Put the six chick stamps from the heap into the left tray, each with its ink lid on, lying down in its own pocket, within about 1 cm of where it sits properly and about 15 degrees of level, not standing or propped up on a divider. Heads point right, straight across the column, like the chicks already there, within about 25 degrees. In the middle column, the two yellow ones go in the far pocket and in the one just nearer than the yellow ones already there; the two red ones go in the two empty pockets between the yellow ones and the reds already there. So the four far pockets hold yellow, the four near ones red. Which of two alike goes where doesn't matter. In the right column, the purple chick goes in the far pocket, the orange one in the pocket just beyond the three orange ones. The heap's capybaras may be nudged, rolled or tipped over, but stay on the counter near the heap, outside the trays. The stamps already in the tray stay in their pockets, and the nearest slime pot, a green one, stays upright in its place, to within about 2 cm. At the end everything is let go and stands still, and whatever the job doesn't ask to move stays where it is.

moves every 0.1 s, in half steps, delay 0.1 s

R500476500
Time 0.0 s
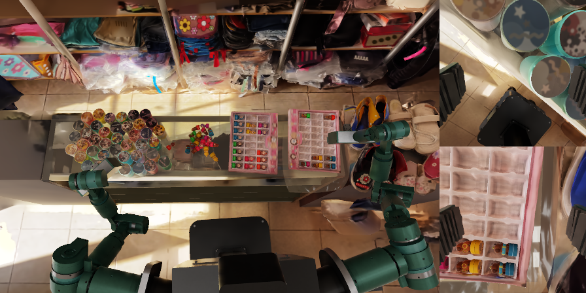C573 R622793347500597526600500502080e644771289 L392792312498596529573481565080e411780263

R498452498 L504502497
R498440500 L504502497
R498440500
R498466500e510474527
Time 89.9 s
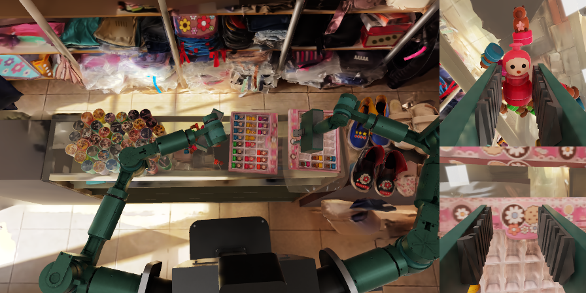C573 R579794349479597514506487599034e660711317 L489799351496599513459510409022e435719306

L623518473505474477500e564514472
L659520457501468469500e583516459
L662516451499466466500e582514455
L640508452497470470500e568512457
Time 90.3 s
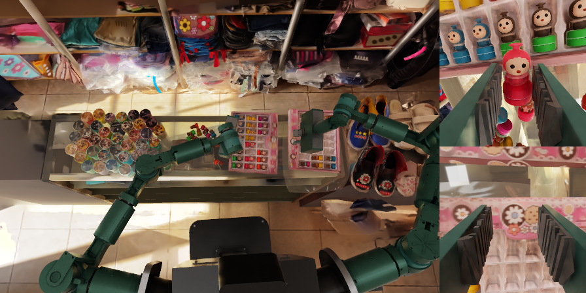C573 R579794349479597514506487599034e660711317 L516802345511598515481517403022e446721300

L590504468499482482500e544508471
L536502484499494494500e518504487
L505500495
hold
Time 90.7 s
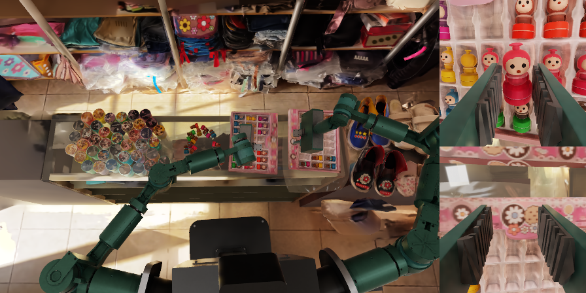C573 R579794349479597514506487599034e660711317 L532803340521596516494518402022e455722295

hold
hold
L498512500e496506501
L494532501e497518494
L494536499e499522494
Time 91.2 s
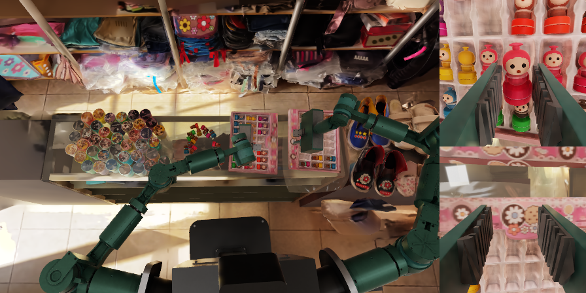C573 R579794349479597514506487599034e660711317 L531805339520597516494517402022e455723295

L498520498e499512496
L500504500
hold
hold
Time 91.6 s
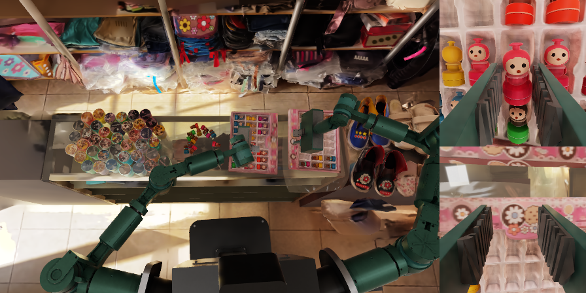C573 R579794349479597514506487599034e660711317 L530809340520597516495517402022e455725294

hold
L500500500500500500514
L500500500500500500507
hold
hold
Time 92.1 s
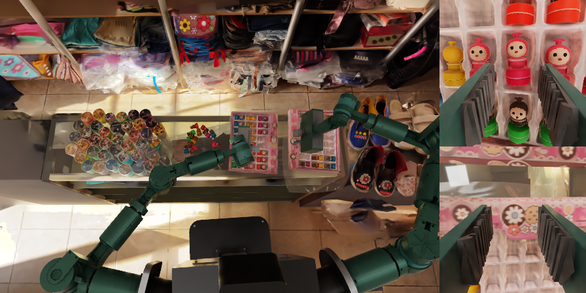C573 R579794349479597514506487599034e660711317 L530809340520597516495517402031e455725294

hold
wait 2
L500488500
L500478500
L496454501500500500520
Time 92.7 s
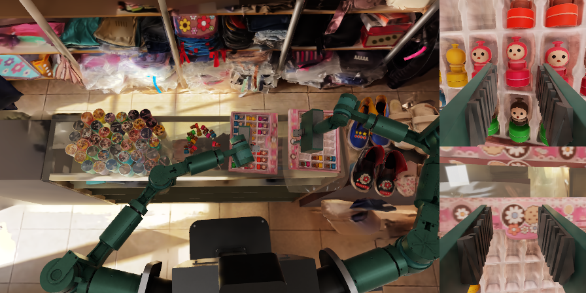C573 R579794349479597514506487599034e660711317 L530807340520597516494518402029e454724295

L490432500500500500520
L468436501502500500512
L450450502
L440456505
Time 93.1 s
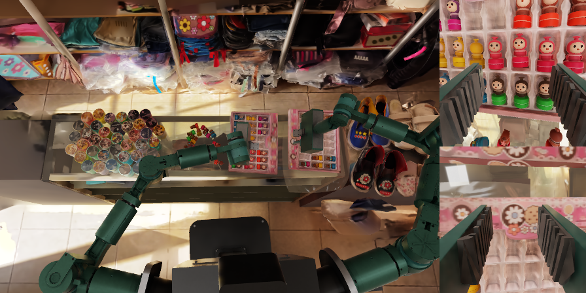C573 R579794349479597514506487599034e660711317 L526796339521596516494518402049e447718301

L442454503500502502500e433464535
L466474503e463472520
L488492504
hold
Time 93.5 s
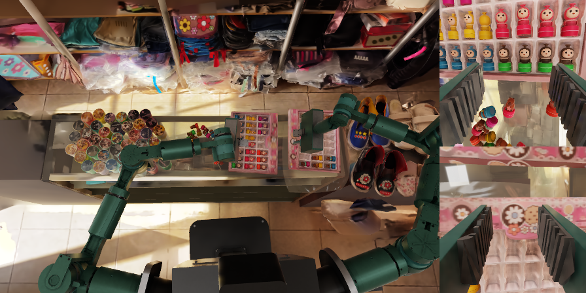C573 R579794349479597514506487599034e660711317 L517788339520597516493518402049e436713307

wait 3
L491502497e488506504
L464508489494502499500e461522508
L428512481488506498500e423546512
L392512480485508496500e388564509
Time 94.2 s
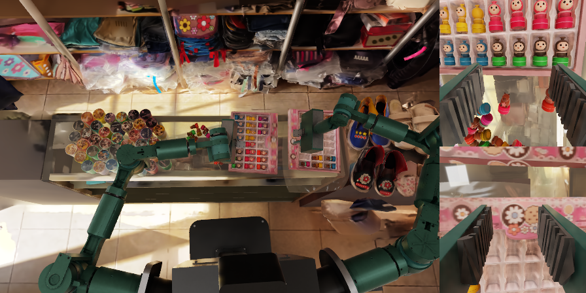C573 R579794349479597514506487599034e660711317 L512789337521597513492515401049e429717307

L362508487487506496500e364576499
L333502495493504495500e348580483
L314494502e339576464
L301488509506496499500e342566448
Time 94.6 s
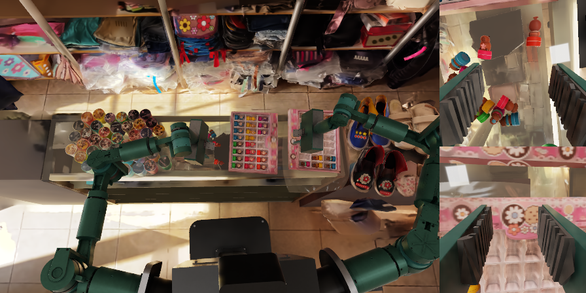C573 R579794349479597514506487599034e660711317 L482790335524597505487509401049e402731306

L301484507513492504500e355554438
L318482502513492508500e377538436
L356482498511494508500e409522445
L413488497509494505500e444512464
